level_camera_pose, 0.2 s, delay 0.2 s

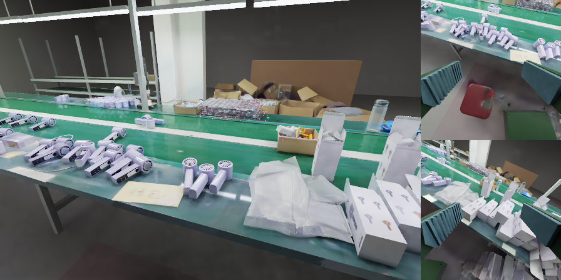R 472 135 129, 1 32 95, 95 -31 9, 86. L -471 147 295, 2 63 77, 100 -4 1, 86. Base. Head 0 23. Camera 430, 0 39 92, 100 0 0
R618534282501532595595469509086 L382537324502563577600496501086 B500500500 E500500

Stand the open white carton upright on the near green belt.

L382537324501563577600496501086 B519496512
